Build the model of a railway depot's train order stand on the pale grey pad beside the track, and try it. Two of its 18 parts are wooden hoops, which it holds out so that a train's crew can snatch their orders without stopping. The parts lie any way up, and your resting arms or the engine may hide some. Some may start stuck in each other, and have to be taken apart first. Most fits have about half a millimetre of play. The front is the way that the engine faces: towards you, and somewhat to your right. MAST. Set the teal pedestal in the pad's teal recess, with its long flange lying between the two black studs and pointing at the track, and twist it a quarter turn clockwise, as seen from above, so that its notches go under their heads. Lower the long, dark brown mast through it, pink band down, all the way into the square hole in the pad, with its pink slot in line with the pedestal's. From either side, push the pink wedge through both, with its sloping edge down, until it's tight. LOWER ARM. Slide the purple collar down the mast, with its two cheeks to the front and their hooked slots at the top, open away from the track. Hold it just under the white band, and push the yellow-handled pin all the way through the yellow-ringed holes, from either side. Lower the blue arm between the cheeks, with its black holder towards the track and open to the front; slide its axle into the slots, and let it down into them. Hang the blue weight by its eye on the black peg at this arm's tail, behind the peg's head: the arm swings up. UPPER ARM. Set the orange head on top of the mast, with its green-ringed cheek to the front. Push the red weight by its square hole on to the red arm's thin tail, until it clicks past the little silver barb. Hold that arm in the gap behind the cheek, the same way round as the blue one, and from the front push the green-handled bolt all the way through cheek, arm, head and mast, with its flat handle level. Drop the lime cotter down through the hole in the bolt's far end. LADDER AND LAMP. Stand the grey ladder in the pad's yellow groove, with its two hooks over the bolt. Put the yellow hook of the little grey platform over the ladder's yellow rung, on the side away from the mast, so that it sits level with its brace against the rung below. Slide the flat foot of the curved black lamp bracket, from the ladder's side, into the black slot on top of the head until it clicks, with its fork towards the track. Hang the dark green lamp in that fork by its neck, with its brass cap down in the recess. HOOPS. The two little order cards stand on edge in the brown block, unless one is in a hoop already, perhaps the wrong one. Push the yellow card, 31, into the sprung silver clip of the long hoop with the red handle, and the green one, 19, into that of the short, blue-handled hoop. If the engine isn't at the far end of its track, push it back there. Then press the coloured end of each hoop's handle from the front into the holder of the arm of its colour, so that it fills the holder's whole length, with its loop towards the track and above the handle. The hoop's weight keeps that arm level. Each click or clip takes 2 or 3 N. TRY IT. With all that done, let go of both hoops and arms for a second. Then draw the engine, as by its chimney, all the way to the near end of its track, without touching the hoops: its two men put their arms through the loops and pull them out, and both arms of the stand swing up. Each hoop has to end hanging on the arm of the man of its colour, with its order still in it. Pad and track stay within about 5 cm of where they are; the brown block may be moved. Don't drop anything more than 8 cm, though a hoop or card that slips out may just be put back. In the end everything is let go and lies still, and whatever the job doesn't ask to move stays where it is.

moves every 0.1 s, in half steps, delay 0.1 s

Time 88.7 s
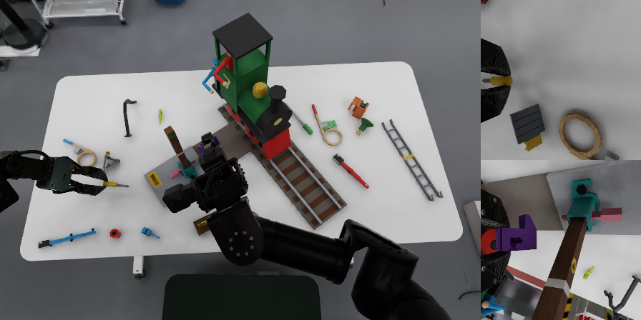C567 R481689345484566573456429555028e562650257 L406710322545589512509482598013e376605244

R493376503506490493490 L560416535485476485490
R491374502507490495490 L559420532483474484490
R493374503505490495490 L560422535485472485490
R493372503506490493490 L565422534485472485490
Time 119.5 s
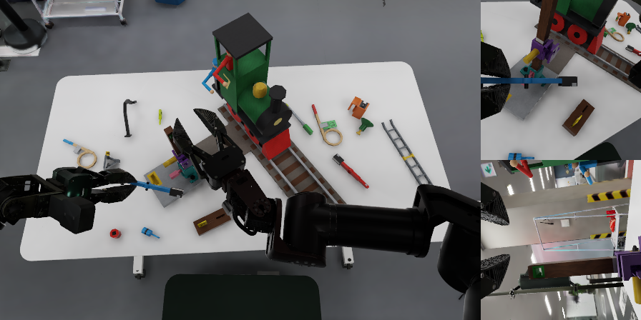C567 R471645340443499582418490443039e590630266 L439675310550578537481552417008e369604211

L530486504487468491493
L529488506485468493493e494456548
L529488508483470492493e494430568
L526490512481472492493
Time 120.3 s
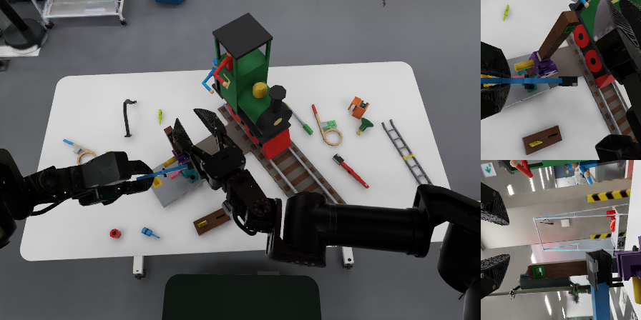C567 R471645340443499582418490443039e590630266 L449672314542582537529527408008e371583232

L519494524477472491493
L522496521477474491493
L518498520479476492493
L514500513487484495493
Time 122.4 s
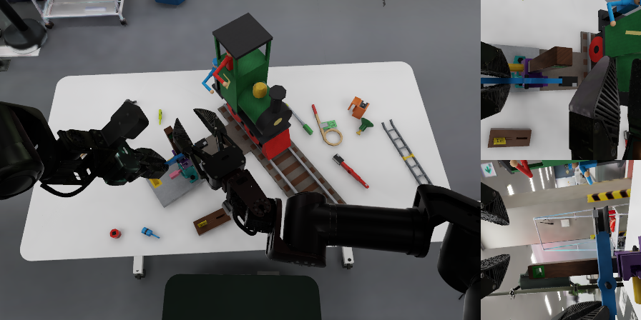C567 R471645340443499582418490443039e590630266 L455676321541586530557501418008e380574251

L499514496
L500512498
L498514500
L498514498
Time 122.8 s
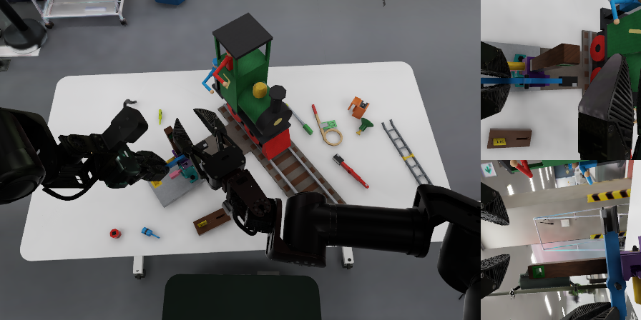C567 R471645340443499582418490443039e590630266 L455678321542586530557500418008e380576251

L498510500
L498504500
hold
hold
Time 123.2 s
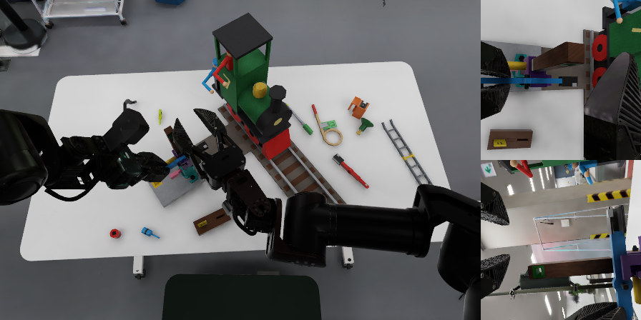C567 R471645340443499582418490443039e590630266 L455679321542586530557500418008e380576251

hold
L498510500
L500518500
L506516501
L511508506
L514500509
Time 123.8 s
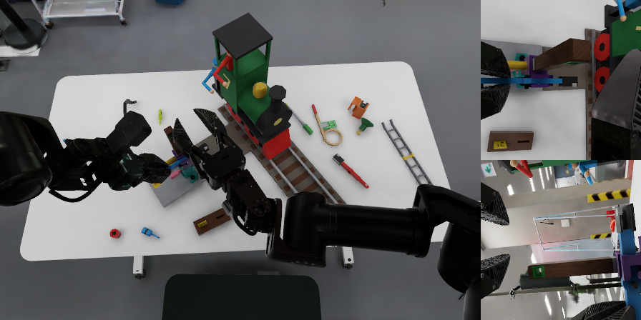C567 R471645340443499582418490443039e590630266 L456682321542586530557500418008e381577253

L516498511
L516500511
L514500509
L509500506
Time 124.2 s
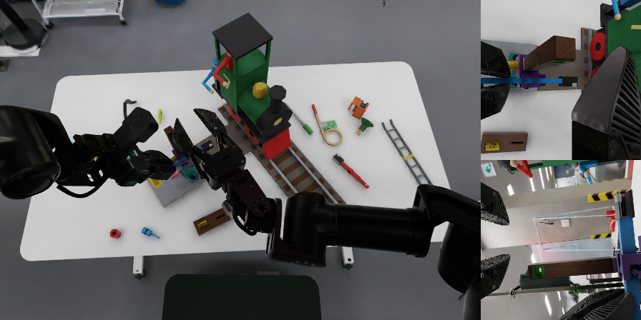C567 R471645340443499582418490443039e590630266 L459682323542586530557500418008e383576256

L504502503
L500506500
L498510498
L496514497
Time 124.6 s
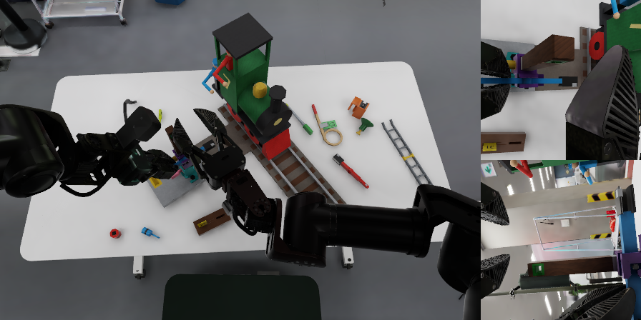C567 R471645340443499582418490443039e590630266 L459682324542586530557500418008e384576257

L496510497
L496504499
hold
hold
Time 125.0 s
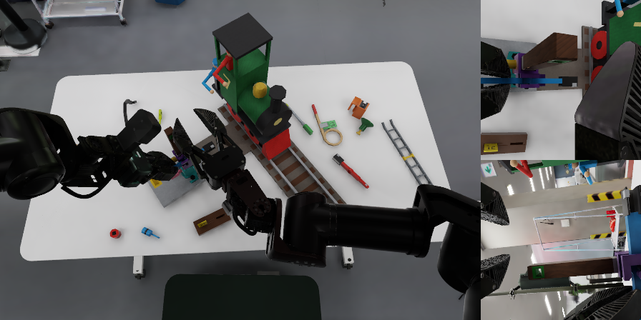C567 R471645340443499582418490443039e590630266 L459684323542586530557500418008e384577257

hold
L500502500500500500525
L500502500500500500525
L500500500500500500522
L500500500500500500510
hold
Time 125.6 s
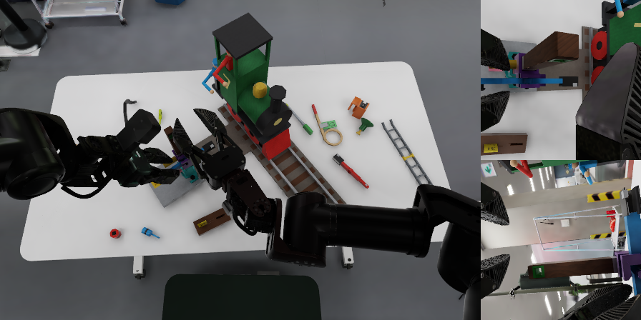C567 R471645340443499582418490443039e590630266 L459684323542586530557500418030e383577257

hold
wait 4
L489478494
L479458485
L475446474500510508500
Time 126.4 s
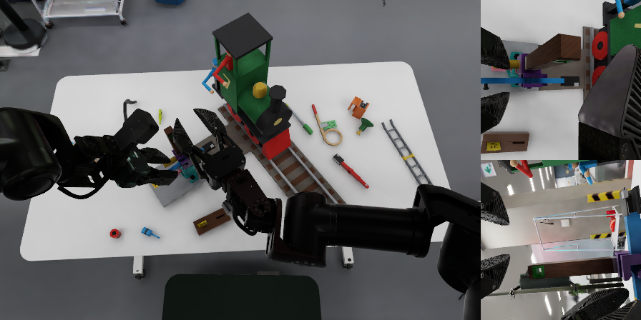C567 R471645340443499582418490443039e590630266 L457682322542586529557500418032e383576255

L473448464499520516500
L479458465500528520500
L482470468501530525500
L487480465499530526500
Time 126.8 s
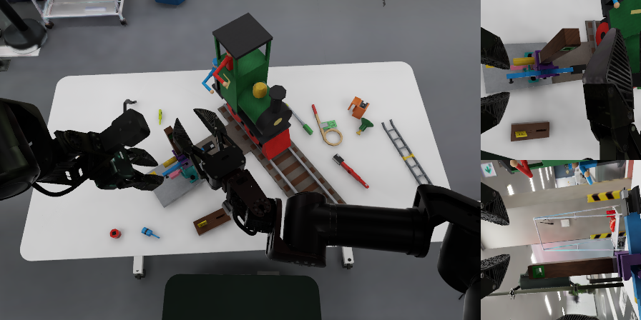C567 R471645340443499582418490443039e590630266 L452673315535591523544505410032e381570250

L487482465499532524500
L484492466499532524500
L483500464499530526500
L483512462497530526500
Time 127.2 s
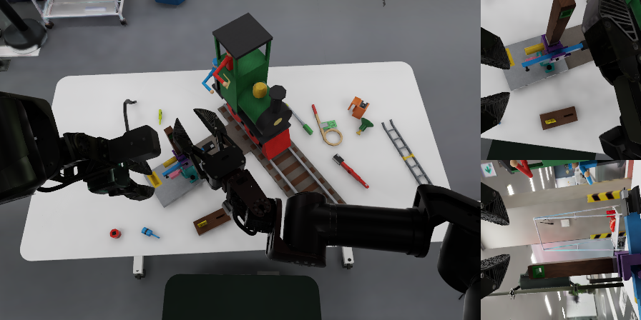C567 R471645340443499582418490443039e590630266 L449671308523596515522510403032e385563252

L483520462497532526500e524486521
L483534462497532526500e527494530
L488544459497530524500
L484556458497530526500
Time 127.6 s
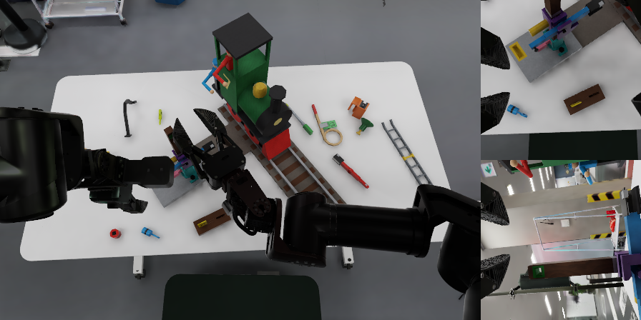C567 R471645340443499582418490443039e590630266 L446676301508599511499511401032e390560257

L482564459497530526500
L490544471497520516500
L490546471497518514500
L487556475498522518500
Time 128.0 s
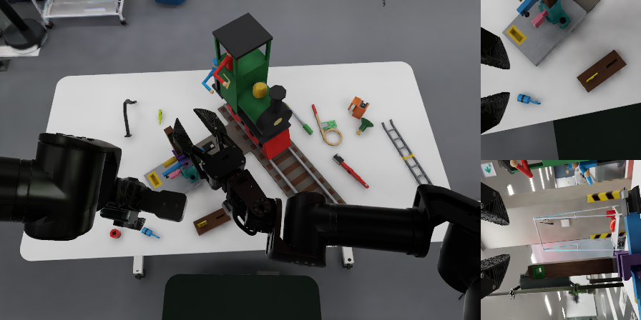C567 R471645340443499582418490443039e590630266 L443686296496599510480509402032e398561265

L488554467494520517500
L490550471497518516500
L488550477499518516500
L489550473497518516500
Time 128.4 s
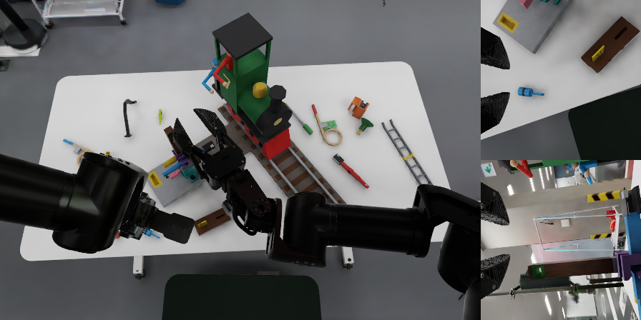C567 R471645340443499582418490443039e590630266 L441696291486599510467504406032e406565273

L493534482498512510500
L494528491499508506500e509530514
L492526498
L495526495
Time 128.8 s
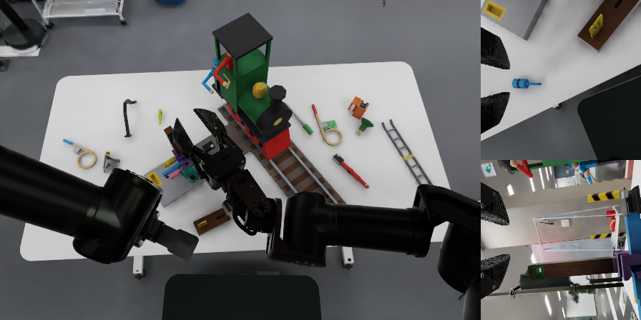C567 R471645340443499582418490443039e590630266 L439703288480598510459501409032e411571278

L494520499500502502500
L496516499
L496514499
L496516497500502502500
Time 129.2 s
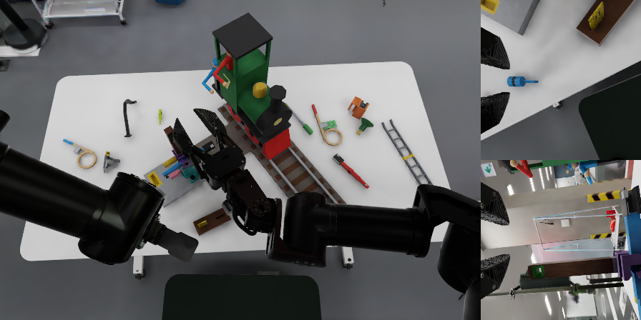C567 R471645340443499582418490443039e590630266 L439707288480597510458501409032e412574279

L496516497
L498512500
L498506502
hold
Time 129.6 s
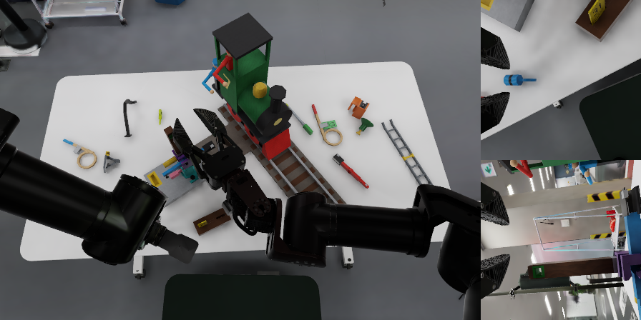C567 R471645340443499582418490443039e590630266 L438709288479597510457500410032e412576280

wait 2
L498512502
L495522503
L494524501
L496518499
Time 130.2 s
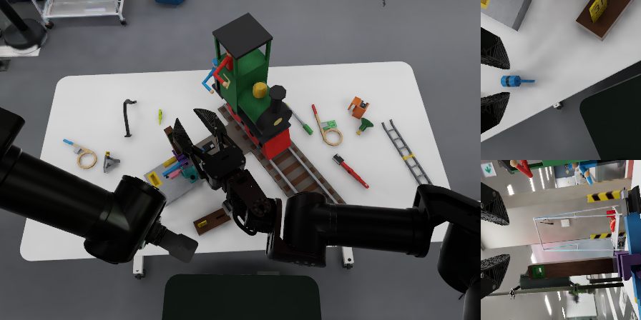C567 R471645340443499582418490443039e590630266 L437712288479597510457500410032e413578280

L498512500
L498512502498498500500
L498512502
L494514501
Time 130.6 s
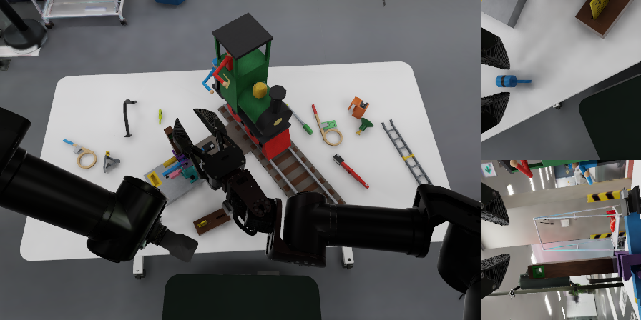C567 R471645340443499582418490443039e590630266 L437715289479597510458500409032e413580281

L496514499
L498508500
hold
hold
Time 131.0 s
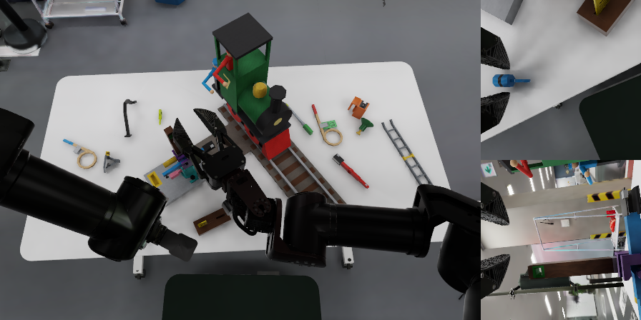C567 R471645340443499582418490443039e590630266 L436717289479597509458500409032e413582281

hold
L500500500500500500468
L500500500500500500468
L500500500500500500477
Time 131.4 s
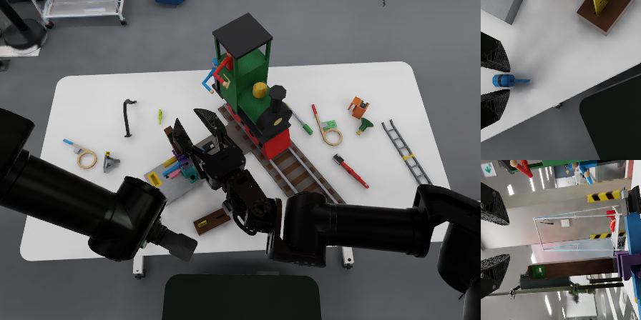C567 R471645340443499582418490443039e590630266 L436717289479597509458500409020e413582281

L500500500500500500485
L500500500500500500484
L500500500500500500484
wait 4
R490504480496500509500 L500472500500500498490
R479510461492500517500 L502442500501498496490
R472518449492498519500 L508444510504492482490
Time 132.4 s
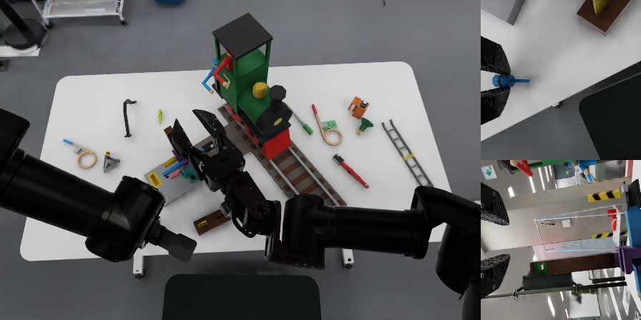C567 R470644338444498583418485444039e589632265 L436714288480597509458500409017e411580279

R470520447492498519500 L515462517504486470490
R482518468494498511500 L510476518504480468490
R493512486 L513482517504480468490
L513486515503482468490
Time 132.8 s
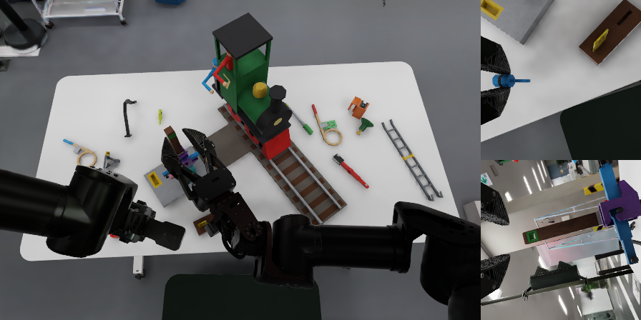C567 R465647330443495582421475444039e585638262 L440707291498599511468509406017e398573270

L511488517503482468490e423516429
L510488520504482468490e427526426
L513488517503480466490
L513486517503482466490
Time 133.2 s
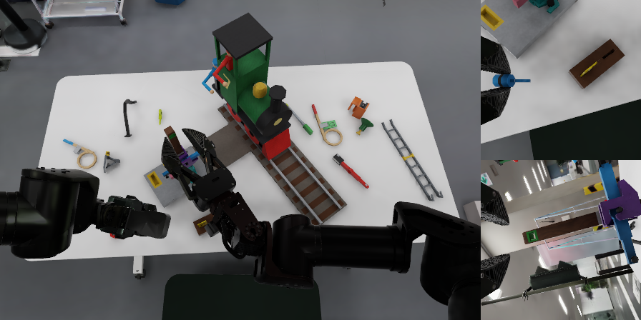C567 R465647330443495582421475443039e585638262 L444704294520597514482517403017e384576257

L510488518503482468490
L511488517503482468490
L511488517504480468490e461550431
L511490517503480466490e469552434
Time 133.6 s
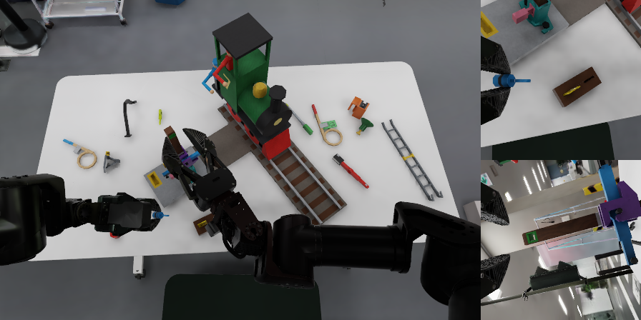C567 R465647330443495582421475444039e585638262 L447702298541589519498522402017e375583244

L515490515503482466490
L510490518503482468490
L513490515503482468490
L511492517503482468490
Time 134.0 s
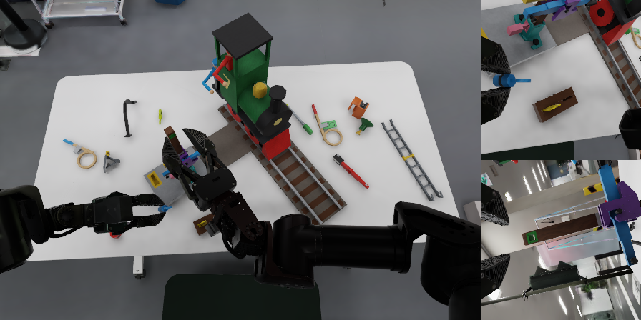C567 R466647330443495582421475444039e585638262 L451699301558576528516523404017e371590235

L512492513501482467490
L509494514501482467490
L512494513501482467490
L512496511501484467490
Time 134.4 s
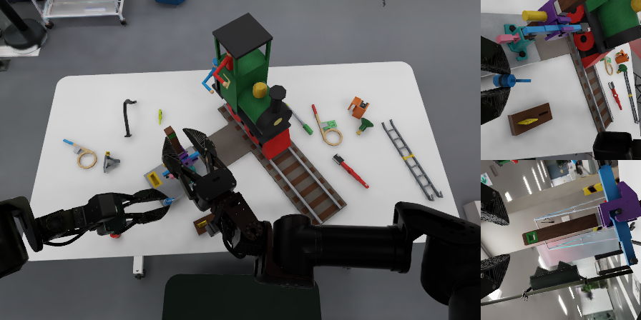C567 R466647330443495582421475444039e585638262 L454696305571560537533519407017e371595235

L514496511501484467490
L512498511500482469490
L514496511500484469490
L512496513503484468490
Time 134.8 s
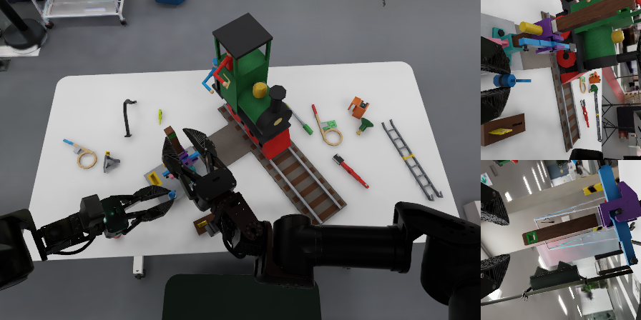C567 R466647330443495582421475444039e585638262 L457693308578541547547511413017e374600240

L509498516502484470490
L505506505500492482490
L498506508499496494490
L493500513498498498490
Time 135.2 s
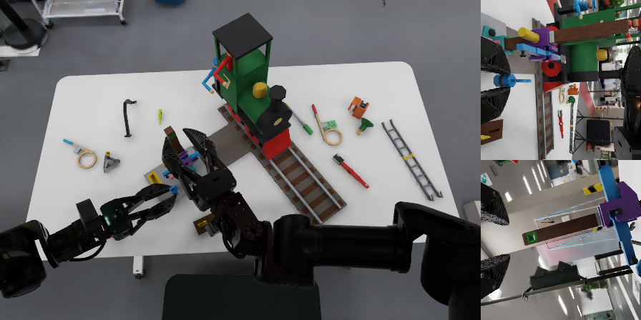C567 R466647330443495582421475444039e585638262 L459692311579527554556504417016e377608245

L493496515499498496490
L493498515
L493500513
L493498515500500498490
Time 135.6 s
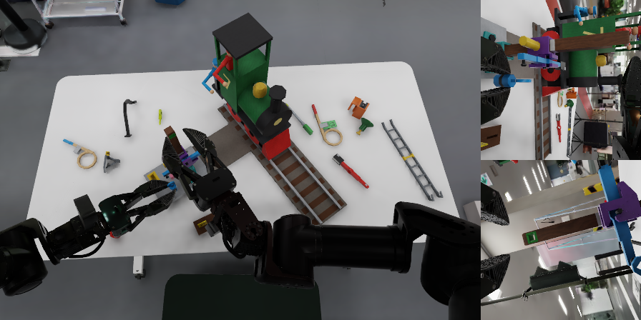C567 R466647330443495582421475444039e585638262 L458692313579526555557502418016e378609246

L496496511
L499498506
hold
hold
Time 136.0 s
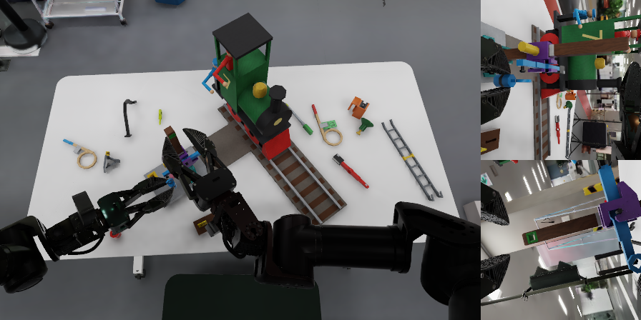C567 R466647330443495582421475444039e585638262 L457692315580525555557502418017e378609246

hold
L497500505502500498490
L494502511
L492504511
L494502509
L494500509
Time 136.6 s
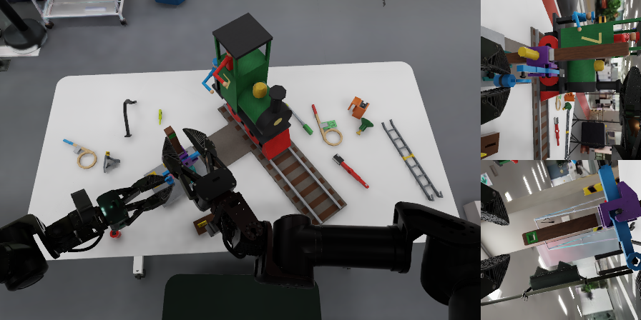C567 R466647330443495582421475444039e585638262 L456692317580524555557502418017e379610247

L494500509
L492500511
L492500511
L494500507
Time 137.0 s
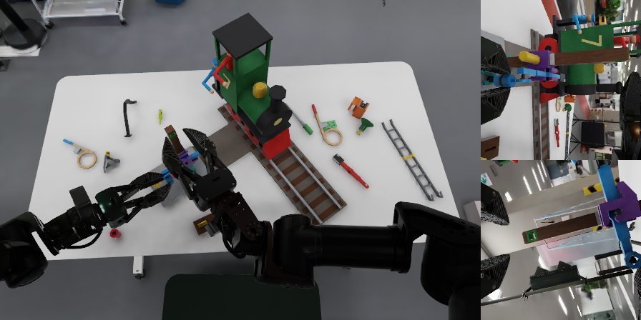C567 R466647330443495582421475444039e585638262 L455692318580524555556502417017e379611247

L497498505
L497498505
L497498505
L497500505
L497500505
L497498505
L497498505
L497500504
L497500504
L497500504
L497500504
L497500504
L497500504
L497500504
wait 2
L500498498
L506498493
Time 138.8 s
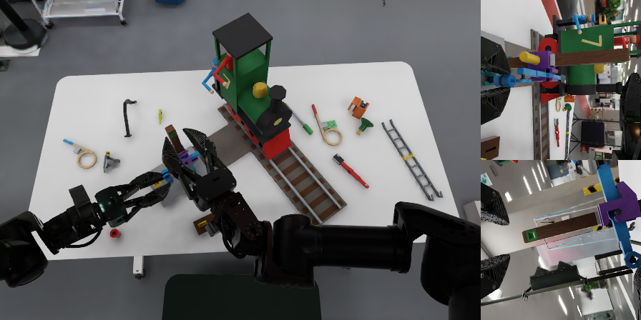C567 R466647330443495582421475444039e585638262 L455692318580524555556502417017e379611247

L507498493
L505498495
L505498495
L502498498
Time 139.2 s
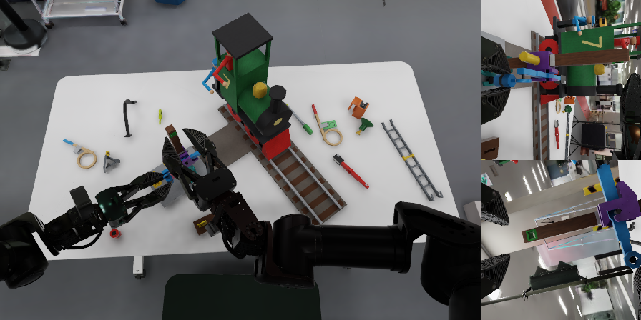C567 R466647330443495582421475444039e585638262 L455692318579524556557502418017e379610247

L502498500
L500498502
L499498504
L499498504
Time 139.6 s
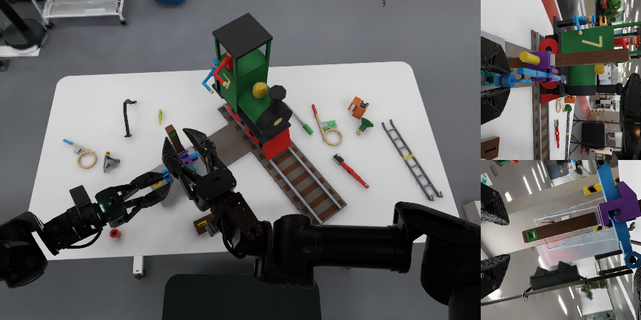C567 R466647330443495582421475444039e585638262 L455692318580524555557502418016e379610247

L499498504
L499498504
L499498504
L499498504
L499498504
L499498504
L499498504
L499498504
L499498504
L499498504
L499498504
L499498504
L502498498
L506498493
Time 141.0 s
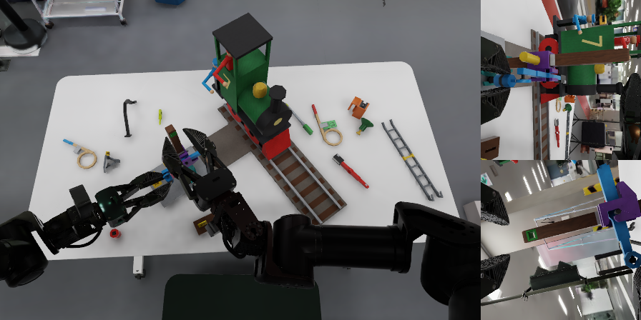C567 R466647330443495582421475444039e585638262 L455692318580524555556502417016e379610247

L508498491
L511498488
L514498482
L512500480
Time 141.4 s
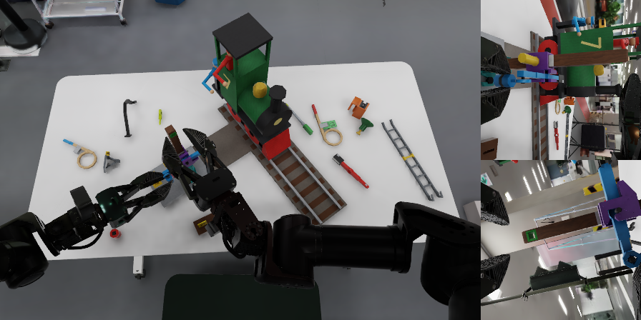C567 R466647330443495582421475444039e585638262 L455691318579524557558502418016e379610247

L510502482
L507504485
L507504487
L505504487
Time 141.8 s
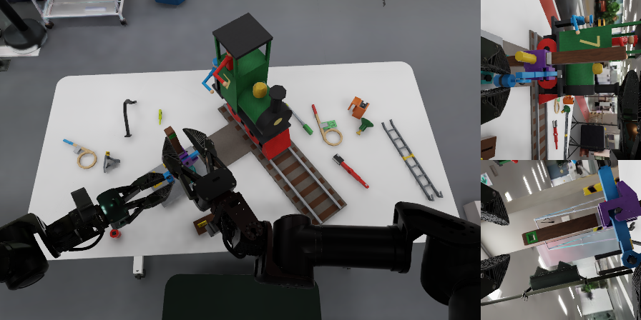C567 R466647330443495582421475444039e585638262 L456691318579524557558503419016e379610247

L507502487
L507502487
L504502491
L501502494
hold
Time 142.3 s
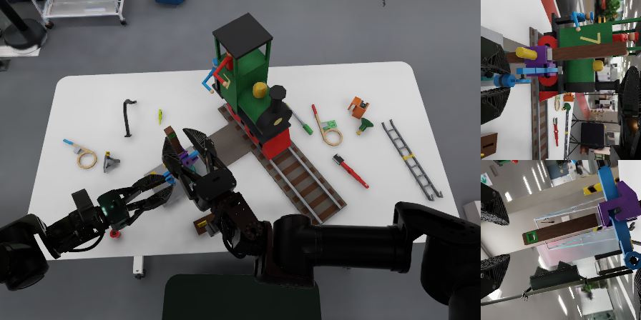C567 R466647330443495582421475444039e585638262 L457691316580524556557502418016e379610247

hold
hold
hold
L500504500
L498506500
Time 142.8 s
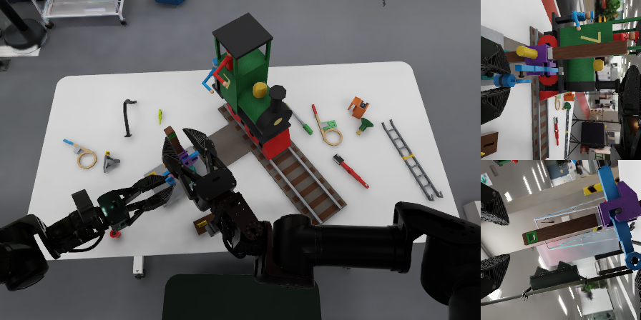C567 R466647330443495582421475444039e585638262 L456692316580524555557502418016e379610247

L497504504
L496500509
L496498511
L496498511
